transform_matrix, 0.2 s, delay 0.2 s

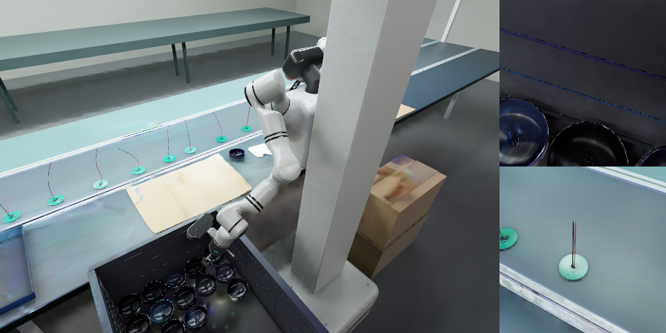R 369 -221 189, 43 25 -87, 50 -87 0, 13. L -55 512 -104, 40 14 -91, 34 -94 0, 3. Camera -635 742 790, 64 -47 -60, -59 -81 0
right matrix: 0.750 0.502 0.431 0.369 0.434 -0.865 0.252 -0.221 0.499 -0.002 -0.867 0.189; gripper: 0.013
left matrix: 0.855 0.335 0.397 -0.055 0.304 -0.942 0.141 0.512 0.421 0.000 -0.907 -0.104; gripper: 0.003

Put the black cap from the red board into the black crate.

right matrix: 0.751 0.502 0.430 0.369 0.434 -0.865 0.252 -0.221 0.498 -0.002 -0.867 0.189
left matrix: 0.852 0.344 0.395 -0.055 0.311 -0.939 0.145 0.512 0.421 -0.001 -0.907 -0.106; gripper: 0.016
